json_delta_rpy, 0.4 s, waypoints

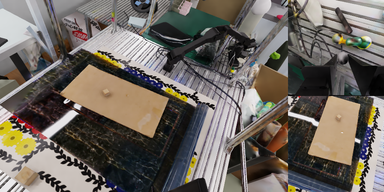R -388 380 9, -27 8 -96, 89 39 -22, 25. Camera 891 190 797, -57 -21 -79, -50 86 13

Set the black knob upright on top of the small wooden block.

{"arm": {"position": {"x": 10.7, "y": 1.6, "z": 20.0}, "rotation": {"roll": 0.1, "pitch": -0.1, "yaw": -0.1}, "grip": 0.21}}
